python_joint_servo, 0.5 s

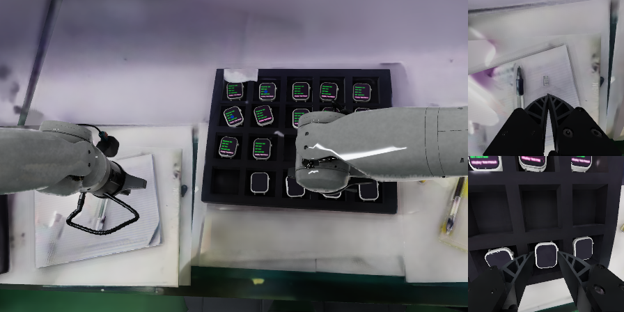R joints -12 -63 -28 -104 159 0 -70, 289 -81 26, 0 -14 -99, -10 -99 14, 37. L joints -31 -44 89 -110 -136 18 14, 282 344 31, 0 0 -100, -9 -100 0, 5. Camera 137 -2 846, 26 14 -96, 3 -99 -14
right.servo_j([-0.212, -1.093, -0.484, -1.817, 2.778, -0.006, -1.221])
right.gripper.move(0.037)
left.servo_j([-0.538, -0.775, 1.551, -1.913, -2.366, 0.308, 0.240])
left.gripper.move(0.005)

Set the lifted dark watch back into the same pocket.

right.servo_j([-0.218, -1.095, -0.487, -1.813, 2.770, -0.004, -1.212])
right.gripper.move(0.030)
left.servo_j([-0.505, -0.781, 1.532, -1.894, -2.365, 0.298, 0.238])
left.gripper.move(0.002)
